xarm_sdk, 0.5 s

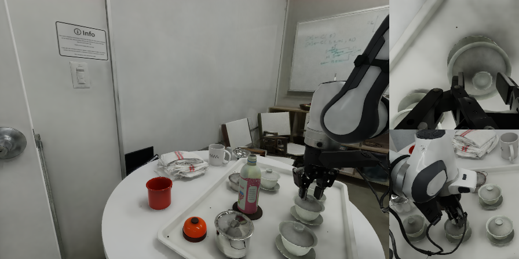R 471 -17 91, 1 0 -100, 70 71 0, 41. Camera 425 611 435, 61 -75 -26, -77 -64 2
arm.set_servo_cartesian([470.6, -16.9, 91.2, 179.9, 0.3, 135.3])
arm.set_gripper_position(410)

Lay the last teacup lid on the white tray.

arm.set_servo_cartesian([470.4, 9.2, 124.3, 180.0, 0.2, 142.8])
arm.set_gripper_position(454)
